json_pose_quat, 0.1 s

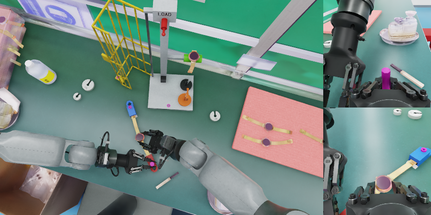R 369 -23 24, 5 69 -72, 100 -6 0, 37. L 280 -110 53, 15 -86 -50, -99 -17 -1, 17. Camera 295 -137 997, 23 7 -97, 28 -96 0
{"right": {"position": [0.369, -0.023, 0.024], "rotation": [0.255, -0.676, -0.635, -0.274], "gripper": 0.037}, "left": {"position": [0.280, -0.110, 0.053], "rotation": [0.321, 0.659, -0.560, 0.385], "gripper": 0.017}}

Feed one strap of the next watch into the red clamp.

{"right": {"gripper": 0.000}, "left": {"position": [0.278, -0.104, 0.049], "rotation": [0.313, 0.667, -0.565, 0.372], "gripper": 0.000}}
